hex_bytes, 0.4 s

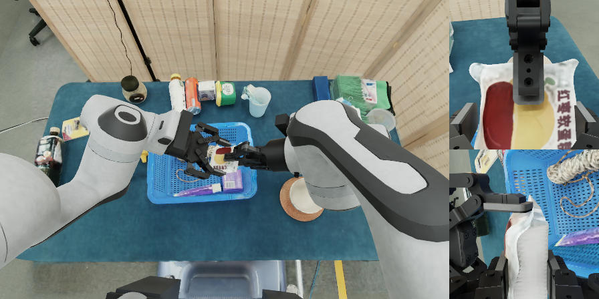R 17 569 206, -79 59 14, 58 81 -10, 26. L -9 582 214, 85 50 -15, -17 -1 -99, 72. Camera 834, -1 92 38, 100 1 0

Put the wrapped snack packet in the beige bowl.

7FF7F880B800800800B177FE7F97FF8067FB806000
